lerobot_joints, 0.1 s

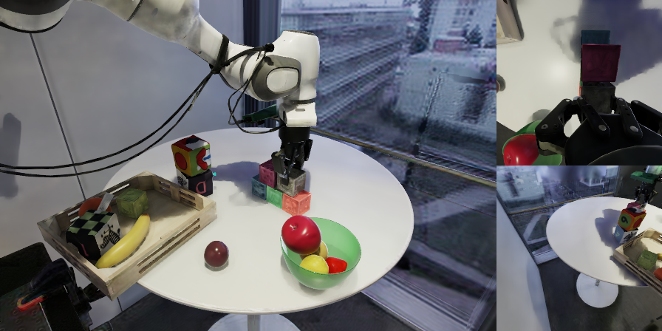R joints 6 44 -17 -83 14 125 74, 719 -95 90, 1 0 -100, 100 4 1, 46. Camera 190 -490 483, 60 64 -48, 72 -69 0
{"j1.pos": 5.7, "j2.pos": 43.7, "j3.pos": -16.9, "j4.pos": -83.1, "j5.pos": 13.8, "j6.pos": 125.1, "j7.pos": 74.2, "grip.pos": 52}

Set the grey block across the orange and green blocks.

{"j1.pos": 5.8, "j2.pos": 43.7, "j3.pos": -16.9, "j4.pos": -83.1, "j5.pos": 13.8, "j6.pos": 124.6, "j7.pos": 74.3, "grip.pos": 6}
